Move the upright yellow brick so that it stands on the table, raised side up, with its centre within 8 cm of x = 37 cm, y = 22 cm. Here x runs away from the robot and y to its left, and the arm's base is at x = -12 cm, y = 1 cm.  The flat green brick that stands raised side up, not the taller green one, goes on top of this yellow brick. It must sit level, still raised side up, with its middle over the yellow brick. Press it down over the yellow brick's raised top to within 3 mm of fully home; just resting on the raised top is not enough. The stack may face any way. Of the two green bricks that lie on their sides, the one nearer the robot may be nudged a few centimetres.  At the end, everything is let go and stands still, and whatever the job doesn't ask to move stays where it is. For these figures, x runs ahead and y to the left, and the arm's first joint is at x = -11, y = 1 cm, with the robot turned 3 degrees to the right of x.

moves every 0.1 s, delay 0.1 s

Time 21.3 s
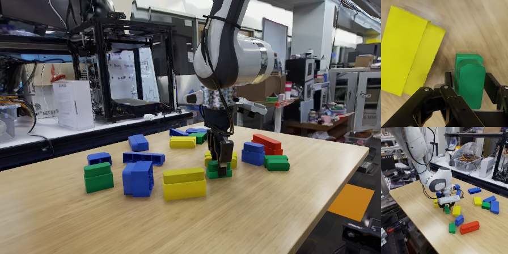C513 R516568402501600500521500402046e562414346

hold
hold
R501499498
R501499499
R502499499
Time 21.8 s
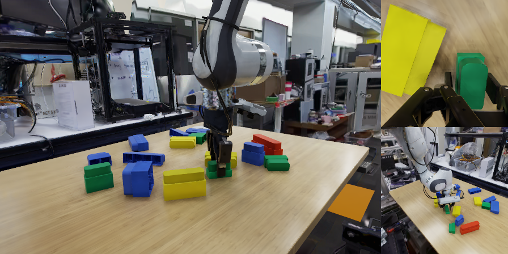C513 R515569402500600500520500402046e562415347

hold
hold
hold
hold
R501499500500500500460
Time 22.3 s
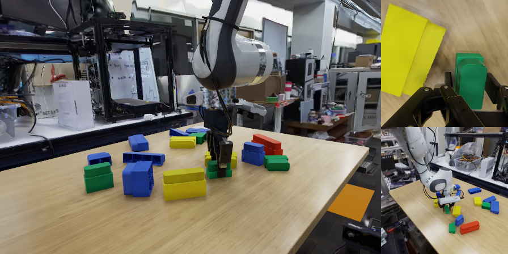C513 R515569402500600499521499402046e562415347

R501499501500500500460
R501499500500500500460
R500499500500500500468
R500499500500500500470
R500499500500500500470
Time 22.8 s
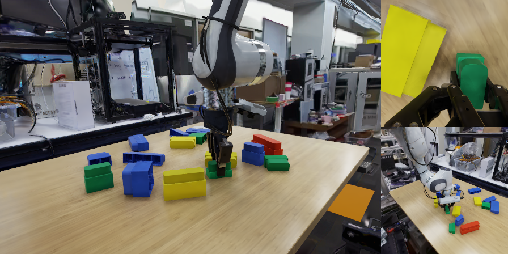C513 R515569402500600499521499402031e562414347

R500477500500500500470
R500455500
R500435500
R502423498
R491432482
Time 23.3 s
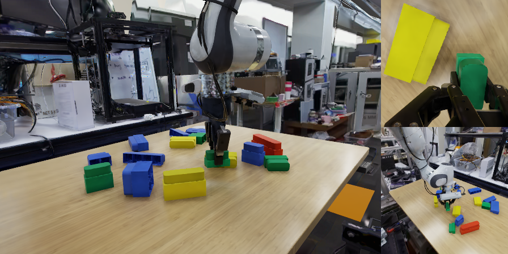C513 R514559404499600498521498402031e565410343

R480447465
R466470449
R455488439502501498490
R450500436503502498490
R449506438503502498490
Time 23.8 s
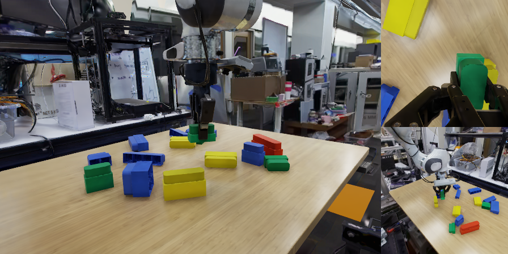C513 R502542391498600497523498403031e570401333

R462522455503502498490
R472538472503502499490
R484539491503503499490
R490535503503503499490
R492524506503503500490
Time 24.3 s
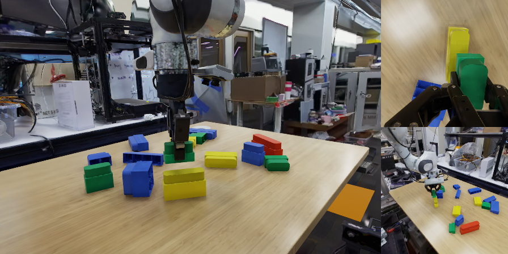C513 R491548374500600497523497403031e564403330

R492515506503502500490
R493508506504502501490
R493506505504502501490
R494505505503502500490
R495506504503502500490
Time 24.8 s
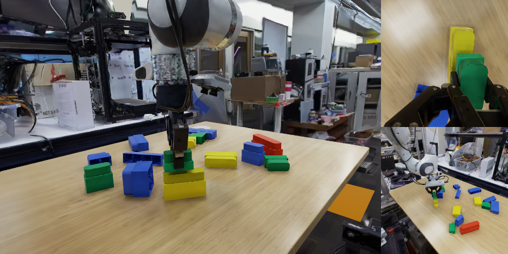C513 R490552375500600497522497403031e561406331

R495506504503502500490
R496506503503501500490
R497505502
R497503500
R498500499
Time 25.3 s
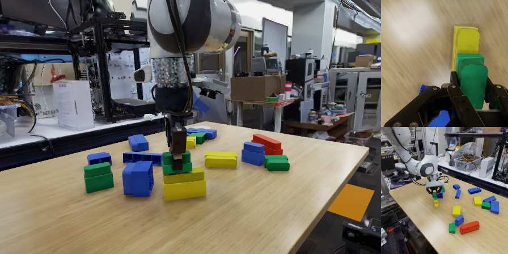C513 R489553376500600500521500402031e560407332

hold
hold
R501498500
R502499501
R502499501
R502499500
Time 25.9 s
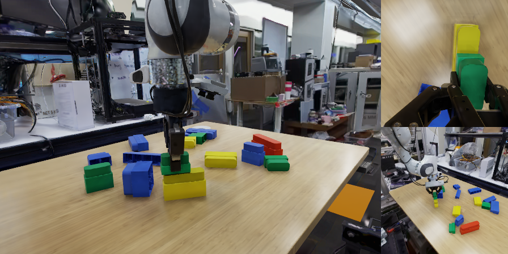C513 R489553376500600500521500402031e560407332

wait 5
R502500500
R502501500500501500490
R502502500
R502503500
R502504499
R501505499
R501506499
R501507499
R501507499
R500508499
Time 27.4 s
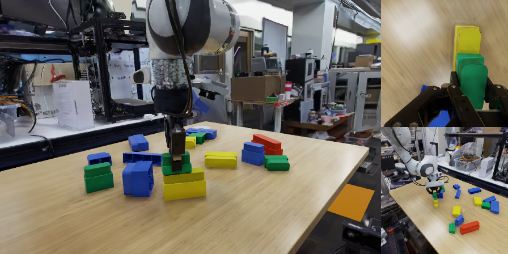C513 R489554376500600500521500402031e560407332

R500508499
R500509499
R500510499
R499511500
R499512500
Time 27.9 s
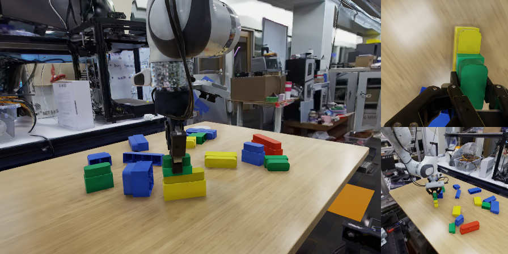C513 R489555376501600500521500402031e559408332

R499513500
R499513500
R498512500
R498511500
R497510500
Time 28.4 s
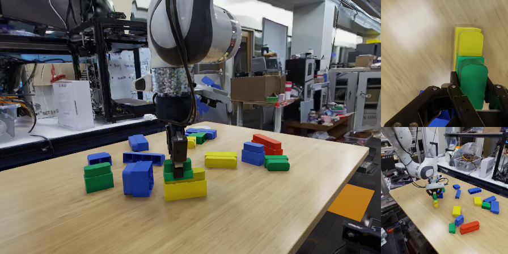C513 R490558376501600500521500402031e558409333

R497509500
R497508500
R497509500
R497509500
R497509500
R497509500
R497509500
R497508500
R497506500
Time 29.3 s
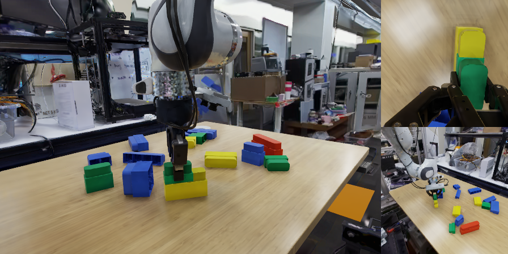C513 R490559376500600501521500402031e558410333

R497504499
R498504499
R498504499
R498504499
R498504499
R499504499
R499504499
R499504499
R499504499
R499504499
R499503499499500500530
R499501499499500500530
R499501499499500500530
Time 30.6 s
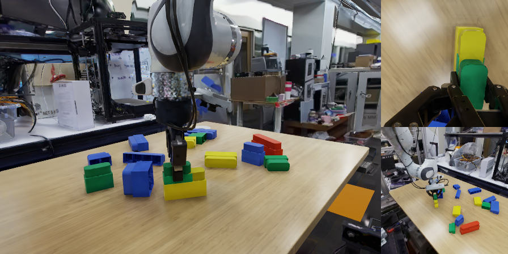C513 R489560376500600501521501402035e557410333

R499498499499500500521
R498476500499500501511
R498456501
R500438500
R503426498
